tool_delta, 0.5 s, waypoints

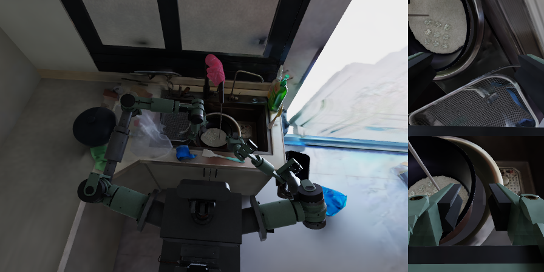R 199 1242 679, 4 69 72, 100 -1 -5, 29. L -22 1158 651, 0 100 7, -62 6 -78, 75. Camera 1439, 1 88 48, 100 -1 0

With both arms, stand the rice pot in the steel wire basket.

R499498499500500500501 L505475555495505523501
